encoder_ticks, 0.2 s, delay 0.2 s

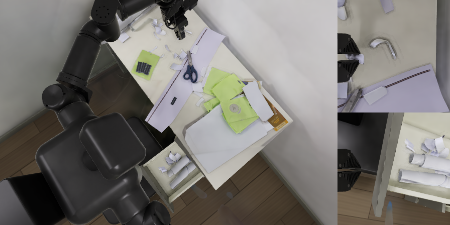R joints 157 -107 -33 -107 -57 -48 -38, -69 -325 -192, 25 24 -94, 25 -95 -17, 4. L joints 83 143 83 -41 118 77 23, 593 348 63, 14 1 -99, 0 -100 -1, 11. Camera 175 -107 997, 12 16 -98, 80 -60 0
3835,830,1677,836,1405,1502,1617,4,2990,3673,2990,1579,3392,2924,2315,11

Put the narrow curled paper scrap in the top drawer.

3835,830,1677,836,1405,1502,1617,3,2960,3671,2945,1569,3433,2919,2320,3
